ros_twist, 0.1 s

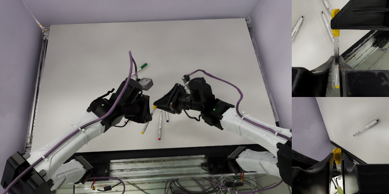R 243 -7 142, 40 76 -51, -25 -44 -86, 13. L 189 34 147, 22 -62 -76, -42 -76 50, 9. Camera -9 60 884, 36 -2 -93, -5 -100 1

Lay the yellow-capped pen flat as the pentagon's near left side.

right_twist: {linear: {x: -0.108, y: 0.037, z: -0.011}, angular: {x: 0.03, y: 0.21, z: 0.38}}
right_gripper: {position: 0.000}
left_twist: {linear: {x: 0.100, y: -0.047, z: 0.071}, angular: {x: -0.22, y: -0.46, z: 0.14}}
left_gripper: {position: 0.000}
